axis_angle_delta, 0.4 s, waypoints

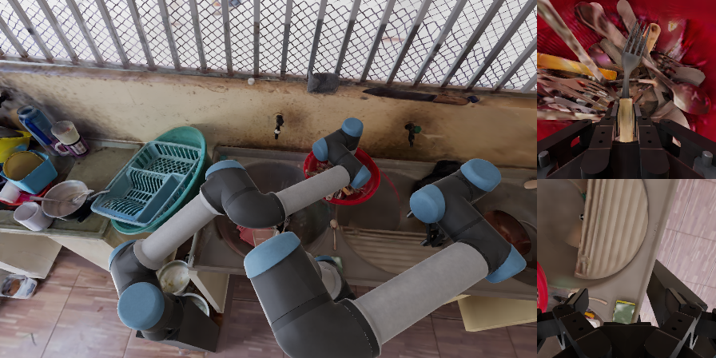R 267 -494 294, -2 3 -100, -97 -23 2, 85. L 626 -333 74, 2 -7 -100, 99 -11 3, 15. Camera -118 -49 1072, 56 2 -83, 8 -100 2

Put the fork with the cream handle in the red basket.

right position: 0.0 0.0 0.1
left position: 0.0 0.0 0.2; rotation: -0.98 0.18 0.08 0.1; gripper: 2.6
